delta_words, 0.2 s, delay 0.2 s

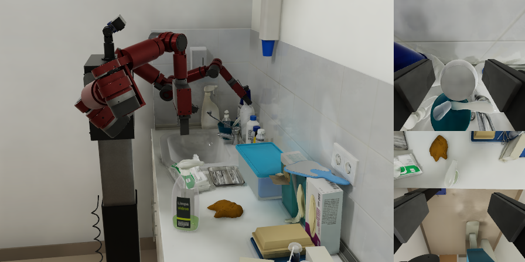R -47 446 1267, 3 100 -1, 16 -1 -99, 78. L 281 611 2175, 64 77 9, 14 0 -99, 59. Camera 859, 0 34 94, 100 0 0

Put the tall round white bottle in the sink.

L right 1 tipaway 0 close 59
